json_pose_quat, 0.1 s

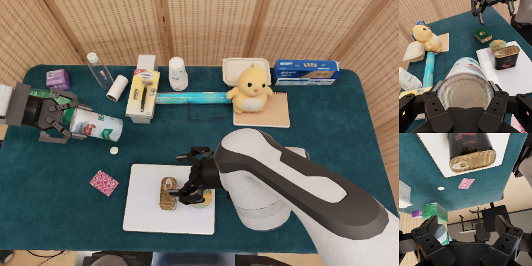R 288 59 221, 2 82 -57, -98 13 15, 85. L 406 314 256, 6 -82 -57, -97 9 -22, 63. Camera 157 -3 856, 37 1 -93, 6 -100 1
{"right": {"position": [0.288, 0.059, 0.221], "rotation": [0.300, -0.558, 0.690, 0.351], "gripper": 0.085}, "left": {"position": [0.406, 0.314, 0.256], "rotation": [0.265, 0.559, -0.689, 0.378], "gripper": 0.063}}

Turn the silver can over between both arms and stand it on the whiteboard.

{"right": {"position": [0.313, 0.073, 0.249], "rotation": [0.376, -0.547, 0.628, 0.407]}, "left": {"position": [0.376, 0.290, 0.273], "rotation": [0.324, 0.530, -0.641, 0.451], "gripper": 0.023}}
